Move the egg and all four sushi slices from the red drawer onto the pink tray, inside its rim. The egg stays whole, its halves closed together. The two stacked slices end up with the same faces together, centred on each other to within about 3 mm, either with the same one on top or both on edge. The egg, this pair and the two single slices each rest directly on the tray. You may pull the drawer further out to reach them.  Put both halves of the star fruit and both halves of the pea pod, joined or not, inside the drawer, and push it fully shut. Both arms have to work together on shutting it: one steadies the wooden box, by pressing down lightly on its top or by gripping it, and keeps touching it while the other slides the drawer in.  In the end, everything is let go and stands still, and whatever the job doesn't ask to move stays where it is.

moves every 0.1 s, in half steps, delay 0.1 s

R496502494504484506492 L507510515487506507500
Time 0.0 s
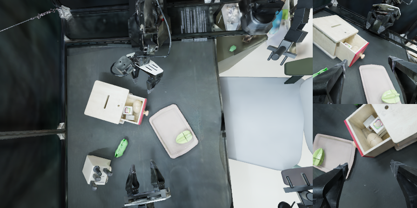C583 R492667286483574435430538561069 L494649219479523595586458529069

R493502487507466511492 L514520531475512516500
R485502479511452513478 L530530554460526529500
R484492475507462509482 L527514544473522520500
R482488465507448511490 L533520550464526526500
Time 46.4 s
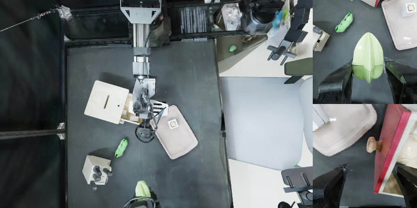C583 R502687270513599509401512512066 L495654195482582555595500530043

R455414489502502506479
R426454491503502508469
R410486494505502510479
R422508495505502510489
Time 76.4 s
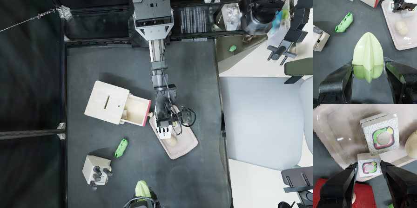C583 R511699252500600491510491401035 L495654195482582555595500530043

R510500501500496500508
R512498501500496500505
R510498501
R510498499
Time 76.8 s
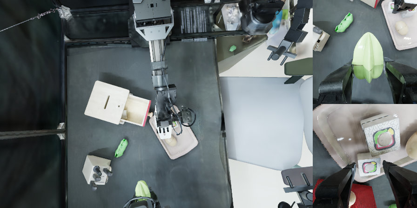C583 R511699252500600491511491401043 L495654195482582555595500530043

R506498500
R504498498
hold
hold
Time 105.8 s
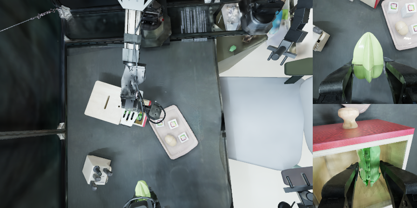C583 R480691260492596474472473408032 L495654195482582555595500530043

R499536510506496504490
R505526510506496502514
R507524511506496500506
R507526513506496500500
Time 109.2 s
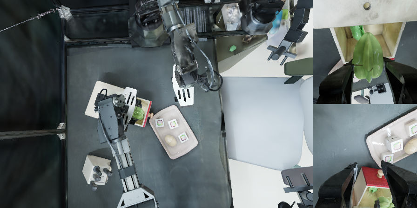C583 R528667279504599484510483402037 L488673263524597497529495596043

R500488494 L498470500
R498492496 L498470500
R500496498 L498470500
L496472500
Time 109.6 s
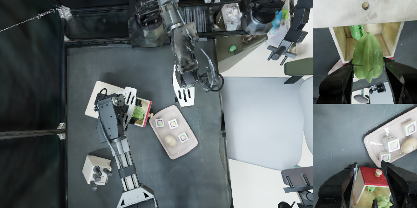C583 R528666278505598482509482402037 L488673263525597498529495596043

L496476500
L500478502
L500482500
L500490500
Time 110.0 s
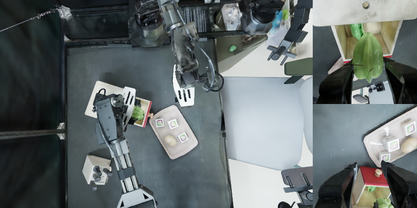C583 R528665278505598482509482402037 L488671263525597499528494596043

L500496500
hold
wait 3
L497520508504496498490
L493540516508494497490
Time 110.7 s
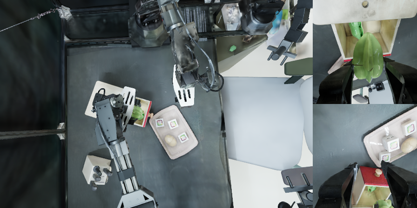C583 R528665278505598482509482402037 L488670263524597500528493596043

L487558517516494497490
L479566515520494499490
L481566517525496512490
L479568517526494524490
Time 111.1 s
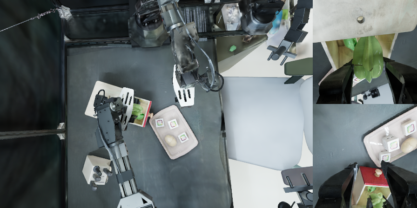C583 R528665278505598482509482402037 L487678267525596512524482595043

L483562513524496530490
L495554512520498533490
L508540507511502523490
L516522503503504510490
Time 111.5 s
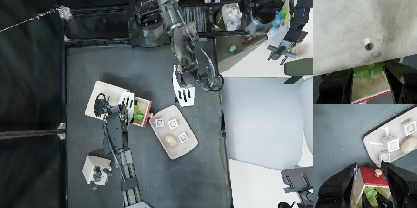C583 R528665278505598482509482402037 L482687270508596527524472593043

L510514497500504504514
L502512494498502502508
L504510494
L504510494
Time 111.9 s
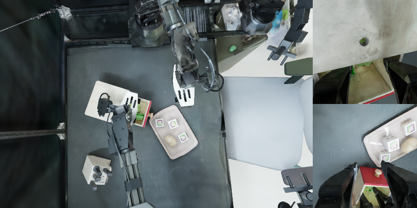C583 R528665278505598482509482402037 L483688270505596528525471592051

L502508496
L504508496
L504506498
L504506498
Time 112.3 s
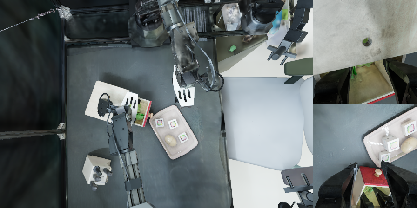C583 R528665278505598482509482402037 L483689270505596527526472593050

L504506500
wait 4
R487510487505508510507 L498478494
R476518476511514519507 L499456486
R455536455520524537505 L493418478
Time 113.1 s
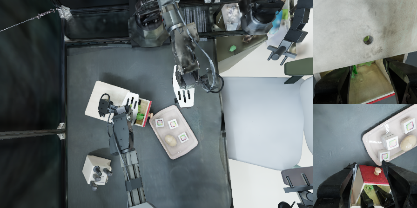C583 R527665276502598483506483402042 L484688269505596526526473593050

R442548442525532550500 L486390473
R432552435526536558500 L443394488515524511460
R428552433528538560500 L397404509529552522460
R432552443526534554500 L360438523538568529465
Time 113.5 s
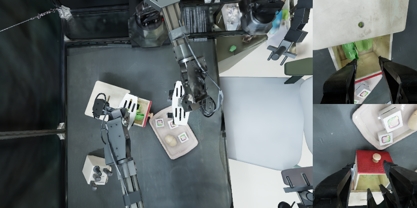C583 R517672266471596499488495401045 L481674266505596529539471588027

R437552454523530548500 L344462528544572531484
R437560476514518531500 L360480529540566527500
R436568494507510515500 L378496526535558522500
R444562502502504504500 L412498524525542516500
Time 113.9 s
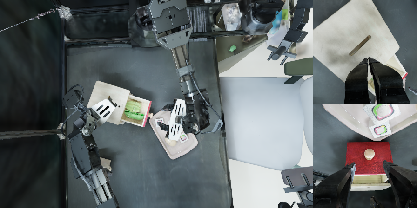C583 R509682259450585514474501403045 L457668269507588548578466552000

R451554511 L435498520519530509500
R469534512 L467496514512516505500
R481520511506500502500 L483498509506506500500
R485512509506500504500 L492498505
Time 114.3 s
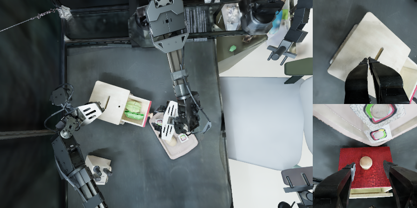C583 R504688258450586514473500404045 L448668272510583554588467534000

R485510509 L492496503
R485508509 L492498503
R487506509 L490498503
R489506507 L490500501
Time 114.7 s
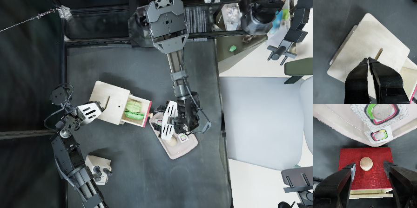C583 R503689259449585514474501404045 L448668272511583555588466533000

R490504505 L492498499
R496502504 L496496500
hold
hold
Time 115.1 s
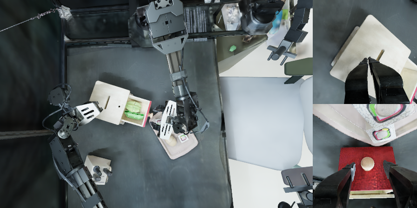C583 R502690260449584516473502404045 L446668272511583555588466533000

hold
L502518500
L506536500
L506548498
L508552497
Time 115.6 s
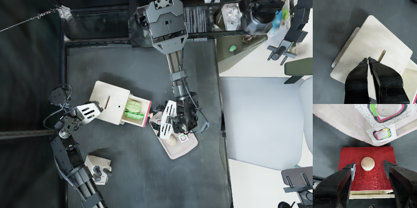C583 R502690260448584516473502404045 L446670273510582556588466533000

L508536499
L506522498
L506514498
L506512496
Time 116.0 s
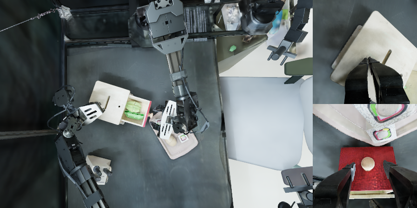C583 R502690260448584516473502404045 L446674272510582556588466533000

L506510496
L508510497
L506508498
L506506498
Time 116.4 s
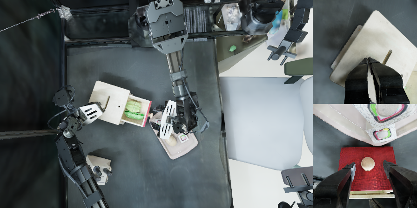C583 R502690260448584516473502404045 L446674273510582556588466533000

L504508496
L504508496
L506508496
L506506498
L506508496
L506506496
L504506496
L506508496
L506508496
R480500505 L506506498
R461498511 L506506496
R437494516 L506506496
R423482517 L506508498
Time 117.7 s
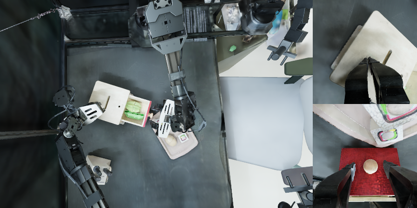C583 R499692262448584517474504404045 L446674273510582557588466533000

R419480517 L506506496
R417480516 L506508496
R419482517 L504508496
R423484517 L506508498
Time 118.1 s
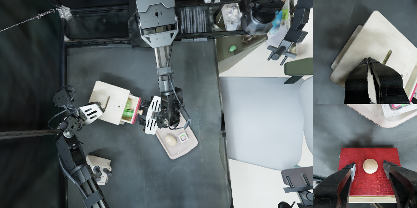C583 R486691265449584517474504404045 L446674273510582557588466533000

R435484516 L506508498
R447486512 L506506496
R457484507 L506506496
R459486507 L506508498
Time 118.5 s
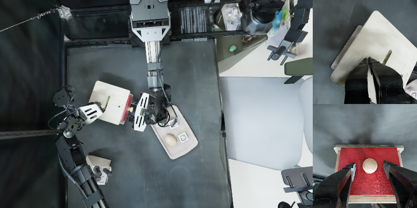C583 R477691268449584517473504404045 L446674273510582557588466533000

R472486502 L504506496
R482486501 L506508498
R484486501 L506508498
R484488501 L504506496
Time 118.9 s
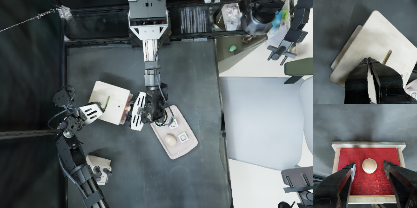C583 R475691269449585517474503404045 L446674273510582557588466533000

R484488501 L504506496
R484488501 L506506498
R484490501 L506506498
R484492501 L506508496
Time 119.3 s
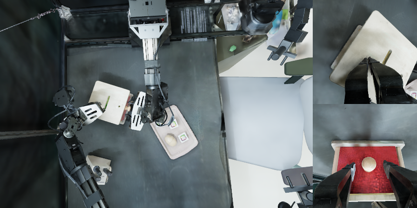C583 R474690268449585516474502403045 L446674273510582557588466533000

R486494503 L506506498
R486496503 L506508498
R488496503 L504506496
R490498501 L506506498
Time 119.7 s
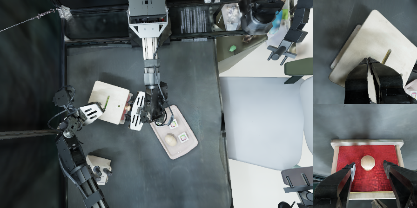C583 R474689268449585515474502403045 L446674272510582557588466533000

R490498501 L506506498
R490498501 L504506496
R508480497 L505488490
R524460494 L503468482
R547434483 L500442474
R570420473 L494420472
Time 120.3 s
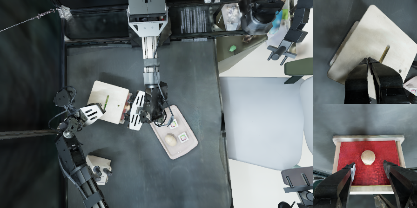C583 R473686269449584518472503404045 L447674271512583554588466533000

R576434473496496498500 L488414475
R574452475496494496500 L481422481506496502500
R555474482496494496500 L485440491506496502500
R541486487496494496500 L486454499506496502500
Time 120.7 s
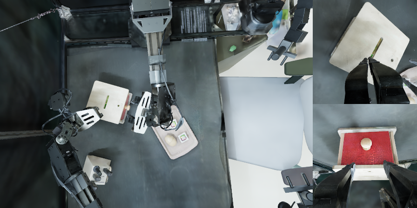C583 R480676267448583519470503405045 L447667267513584553588466533000

R535494488496494496500 L490460501506496504500
R535496488496494498500 L492464503508496505500
R535498488496494498500 L492464503508496505500
R535498488496494498500 L492466501506498502500
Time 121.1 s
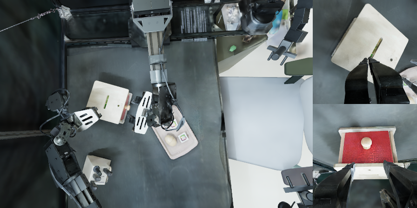C583 R480675267448584519471503404045 L447665266512584553588466533000

R527496490496496498500 L496476502
R516500493 L494484502
R506502496 L494490500
L498494500
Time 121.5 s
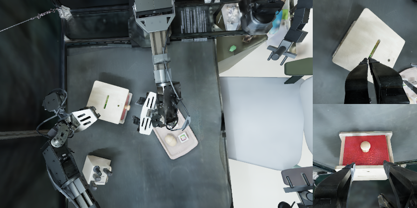C583 R484675265449584516473502404045 L446662267512583555588466533000

hold
hold
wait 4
L500500500500500500540
L500500500500500500540
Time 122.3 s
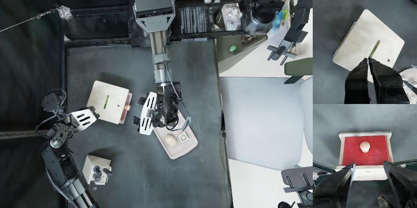C583 R484674265449585516473502404045 L446661267511583555588466533006

L500500500500500500534
L500500500500500500514
hold
hold
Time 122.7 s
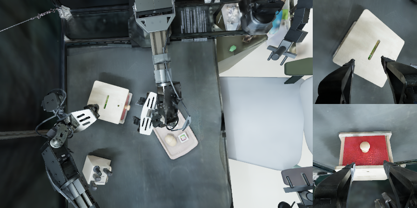C583 R484674265449585516473502404045 L446661267511583555588466533045

hold
hold
hold
hold
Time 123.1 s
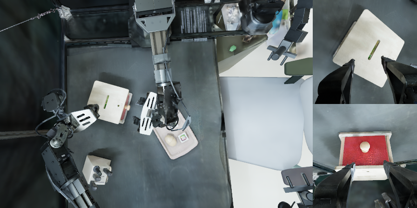C583 R484674265449585516473502404045 L446661267511583555588466533045

hold
hold
hold
hold
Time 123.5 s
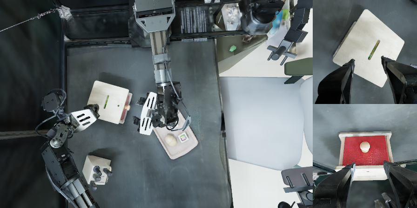C583 R484674265449585516473502404045 L446661267511583555588466533045

hold
hold
hold
hold
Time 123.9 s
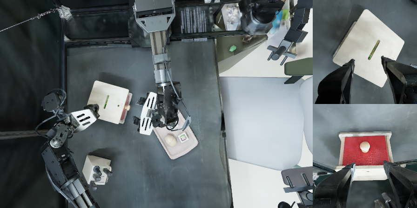C583 R484674265449585516473502404045 L446661267511583555588466533045

done
